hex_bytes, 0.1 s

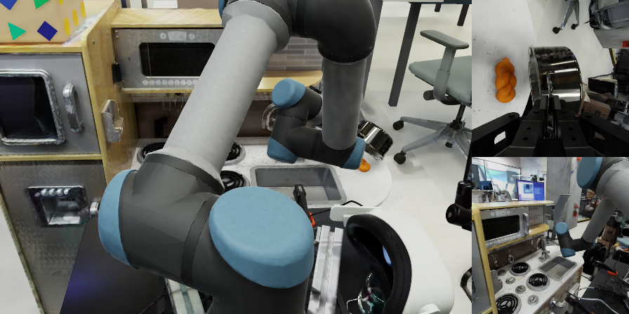R 335 586 1046, 73 56 39, 49 -83 26, 5. Camera 726, 1 55 84, 100 -1 0

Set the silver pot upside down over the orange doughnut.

7FE7747FB800800800FE9
